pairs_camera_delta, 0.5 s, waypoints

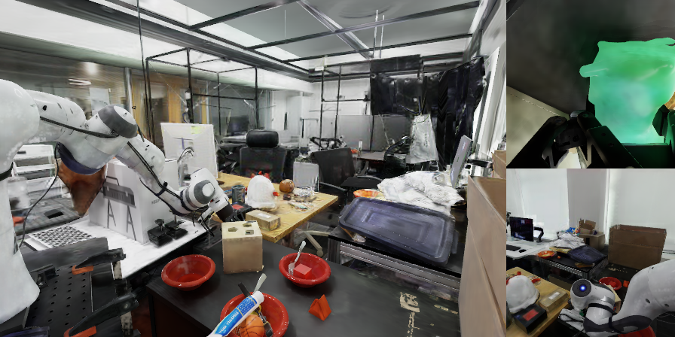R -52 298 1086, 51 84 18, 44 -44 78, 53. Camera 551, -1 -98 -20

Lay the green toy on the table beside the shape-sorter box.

position x=-4 y=+1 z=+5 rotation rx=+0.2 ry=+0.1 rz=+0.9 grip=+34
